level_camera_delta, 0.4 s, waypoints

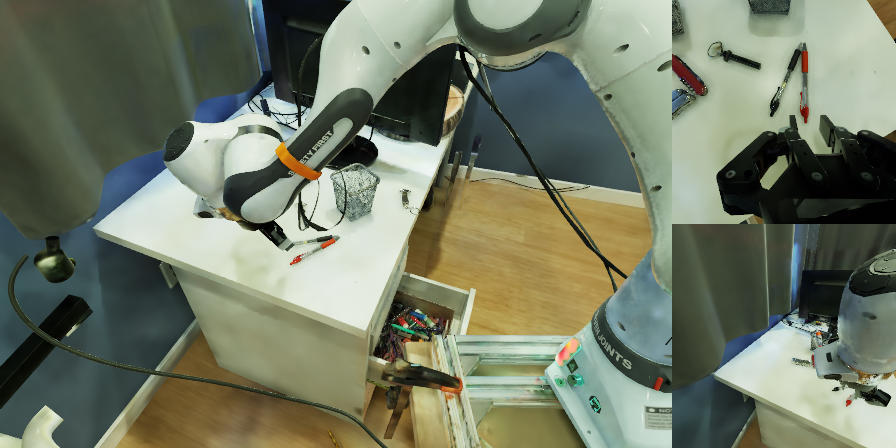R -122 630 603, 34 90 26, 60 0 -80, 34. Camera 712, -1 69 72, 100 1 0

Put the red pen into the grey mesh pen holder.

R528558512499501500501
